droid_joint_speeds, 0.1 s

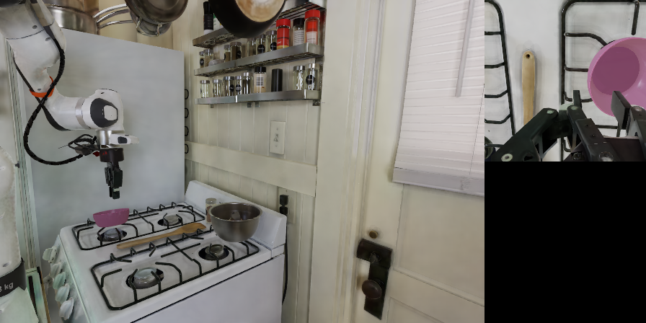R joints 9 -8 36 -144 3 134 43, 314 305 175, -1 -8 -100, 2 100 -8, 36. Camera 68 -656 451, 64 75 -17, 76 -64 2

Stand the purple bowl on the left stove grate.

[-0.01, 0.07, 0.01, -0.03, -0.04, 0.08, 0.03, 0.58]
